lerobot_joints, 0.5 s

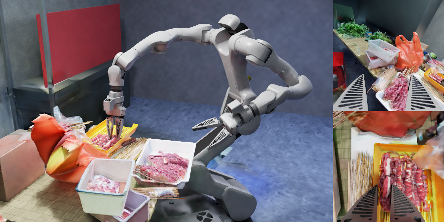R joints 23 1 -125 -37 89 -56 31, 634 -27 104, 12 16 -98, 76 -65 -1, 34. L joints 128 1 -55 -150 -57 39 -16, 354 434 248, 93 -1 -37, 11 -95 30, 116. Camera 970 1686 874, -32 -88 -34, -94 34 0
{"right_j1.pos": 22.6, "right_j2.pos": 0.6, "right_j3.pos": -124.6, "right_j4.pos": -37.1, "right_j5.pos": 89.1, "right_j6.pos": -56.0, "right_j7.pos": 30.6, "right_grip.pos": 29, "left_j1.pos": 128.0, "left_j2.pos": 1.0, "left_j3.pos": -54.7, "left_j4.pos": -149.7, "left_j5.pos": -56.6, "left_j6.pos": 39.2, "left_j7.pos": -15.6, "left_grip.pos": 97}

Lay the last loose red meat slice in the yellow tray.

{"right_j1.pos": 29.4, "right_j2.pos": -1.1, "right_j3.pos": -120.7, "right_j4.pos": -52.5, "right_j5.pos": 94.1, "right_j6.pos": -60.0, "right_j7.pos": 22.2, "right_grip.pos": 30, "left_j1.pos": 128.0, "left_j2.pos": 1.0, "left_j3.pos": -54.7, "left_j4.pos": -149.7, "left_j5.pos": -56.6, "left_j6.pos": 39.2, "left_j7.pos": -15.6, "left_grip.pos": 97}
